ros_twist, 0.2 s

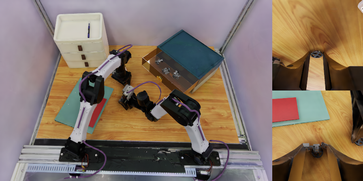R 322 108 27, 49 84 -24, 87 -49 6, 45. L 433 86 13, 1 -1 -100, 86 -51 1, 24. Camera -164 1 957, 51 2 -86, 3 -100 -1

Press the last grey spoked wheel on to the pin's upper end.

right_twist: {linear: {x: 0.000, y: 0.000, z: 0.000}, angular: {x: 0.00, y: 0.00, z: 0.00}}
right_gripper: {position: 0.040}
left_twist: {linear: {x: -0.017, y: 0.004, z: 0.154}, angular: {x: -0.01, y: -0.03, z: 0.00}}
left_gripper: {position: 0.018}
